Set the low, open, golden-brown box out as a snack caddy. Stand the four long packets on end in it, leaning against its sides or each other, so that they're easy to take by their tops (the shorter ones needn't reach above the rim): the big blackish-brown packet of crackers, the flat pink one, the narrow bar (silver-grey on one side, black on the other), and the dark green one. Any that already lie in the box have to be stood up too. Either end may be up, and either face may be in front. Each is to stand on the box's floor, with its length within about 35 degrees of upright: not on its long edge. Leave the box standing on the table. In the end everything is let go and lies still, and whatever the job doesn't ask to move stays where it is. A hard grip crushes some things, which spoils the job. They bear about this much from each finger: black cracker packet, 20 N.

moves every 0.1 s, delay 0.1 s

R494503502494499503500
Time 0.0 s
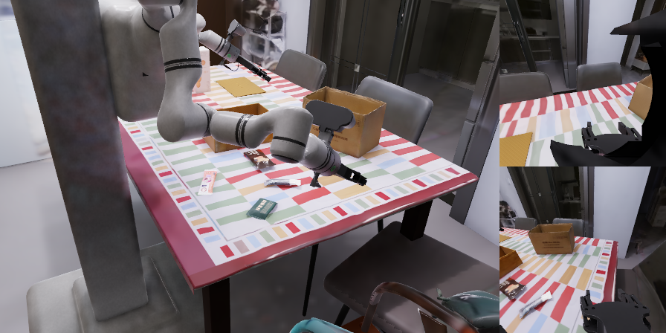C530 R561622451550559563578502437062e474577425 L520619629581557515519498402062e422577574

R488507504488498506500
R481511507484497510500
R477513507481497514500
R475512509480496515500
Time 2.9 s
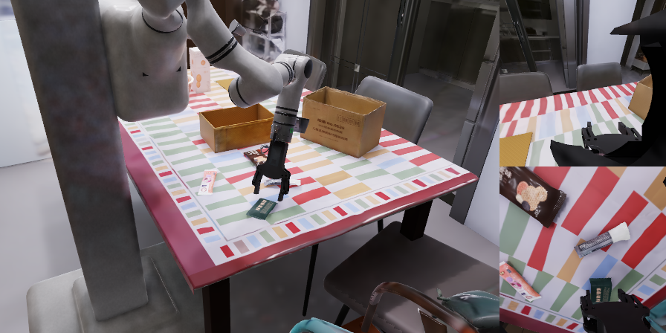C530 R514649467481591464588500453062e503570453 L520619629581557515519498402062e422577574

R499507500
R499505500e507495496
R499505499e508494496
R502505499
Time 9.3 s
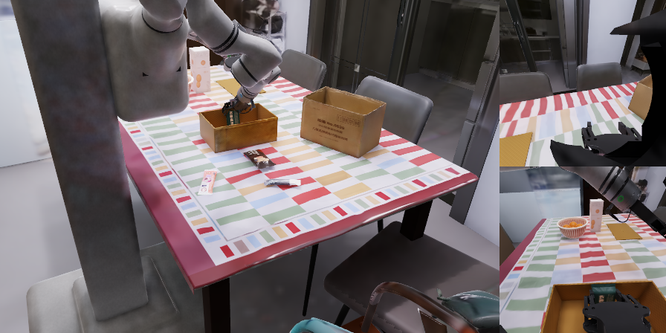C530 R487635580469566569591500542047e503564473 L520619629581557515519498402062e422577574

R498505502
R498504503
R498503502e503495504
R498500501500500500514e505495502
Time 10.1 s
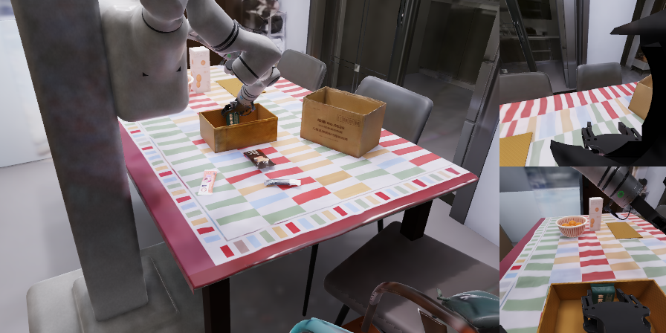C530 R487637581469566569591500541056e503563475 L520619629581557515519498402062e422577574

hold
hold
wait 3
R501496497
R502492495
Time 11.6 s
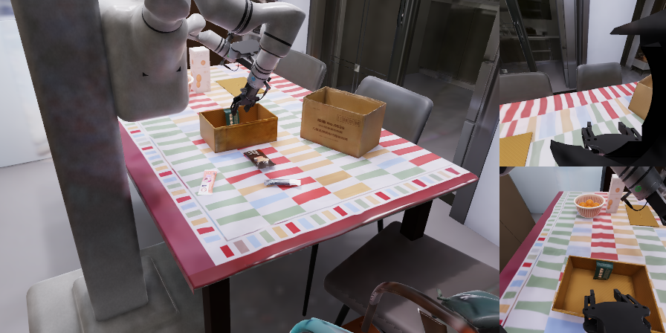C530 R495627559467585542579500561044e518545473 L520619629581557515519498402062e422577574

R528500448486484486500
R527503448487484486500
R529508446488484485500e507492490
R529509447489484485500e506496486
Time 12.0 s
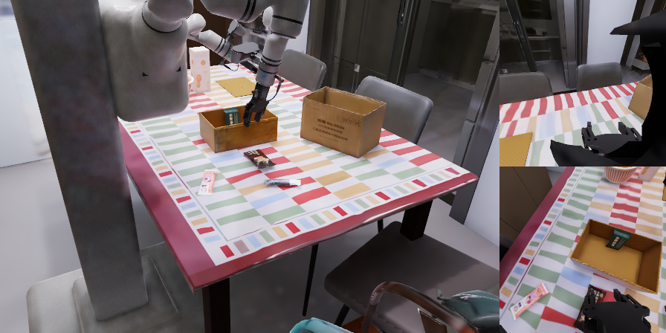C530 R507628535481597515560500580044e523536471 L520619629581557515519498402062e422577574

R528512446490485485500
R529512447491484484500
R528512450493483483500
R527512452493482483500
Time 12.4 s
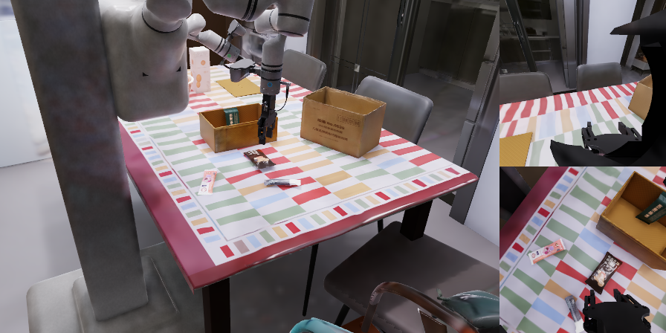C530 R516633516498600501541500591044e525534466 L520619629581557515519498402062e422577574

R524511457495481483500
R522510461496481483500e502508479
R517508468498485486500e500512478
R514507473499489490500
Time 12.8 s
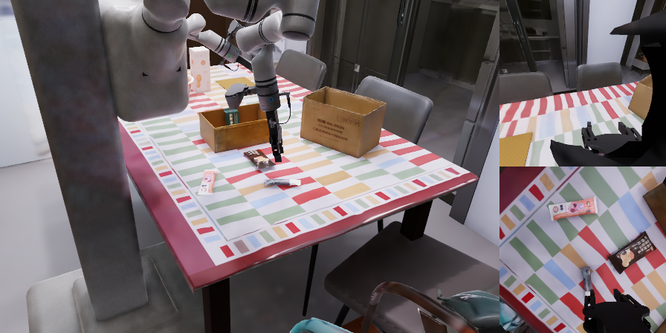C530 R525637500522597497515500599044e526535458 L520619629581557515519498402062e422577574

R510504482499493494500
R507502488500496496500
R503501495e498509490
R502501498e497509492
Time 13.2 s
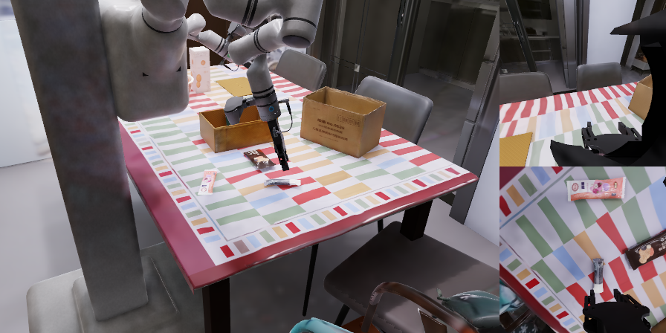C530 R528639493531595498505500600044e526537453 L520619629581557515519498402062e422577574

hold
hold
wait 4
R493508501
R485517502500502500500
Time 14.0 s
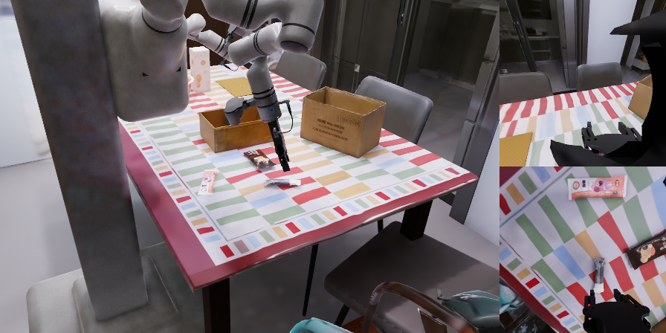C530 R528639493531595499506500600044e525540451 L520619629581557515519498402062e422577574

R481521502
R485519502e487527499
R489515501e487526495
R491513499
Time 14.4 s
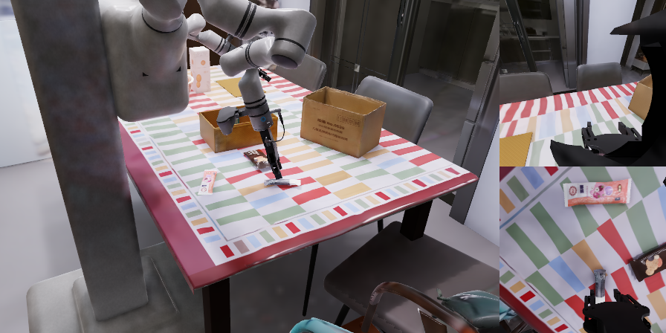C530 R523646493531595498507500600044e522547453 L520619629581557515519498402062e422577574

R495511500
R497510500
R497508501e492513495
R498505501e492513494
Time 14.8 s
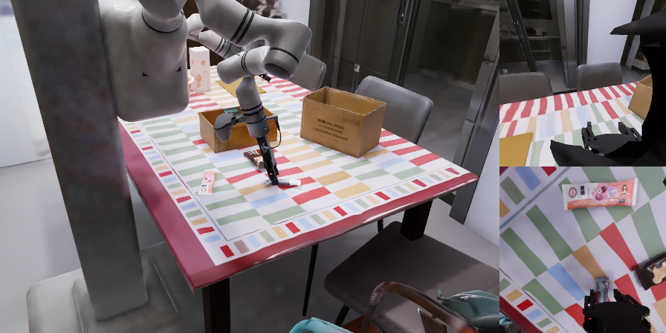C530 R521651494531595498507500600044e519552452 L520619629581557515519498402062e422577574

R498505499
R499505499
R499506500
R499506500
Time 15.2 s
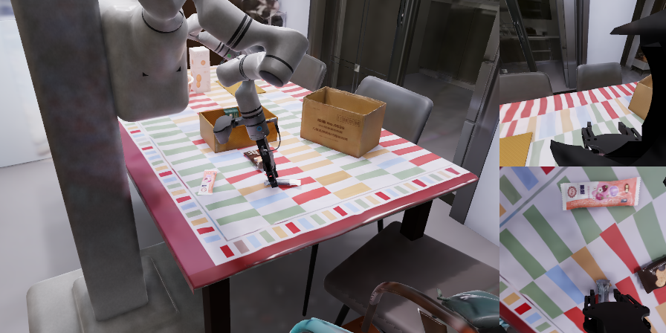C530 R521653493531595498507500600044e517555450 L520619629581557515519498402062e422577574

R499504501e493509496
R499501501500500500494e494508496
R499501499500501500494
R499500500500500500488
